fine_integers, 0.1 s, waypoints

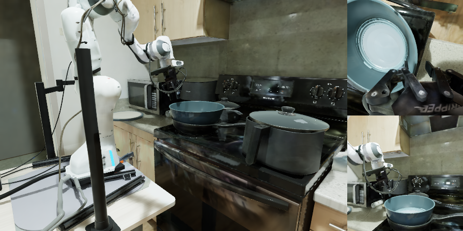R 462 30 170, 3 -26 -97, -17 95 -26, 45. Camera -333 -839 355, 65 72 -24, 74 -67 0
46171,3002,17043,-2673,30932,-4116,4535

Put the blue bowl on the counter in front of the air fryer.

46318,1981,12103,-2668,30830,-4034,4484
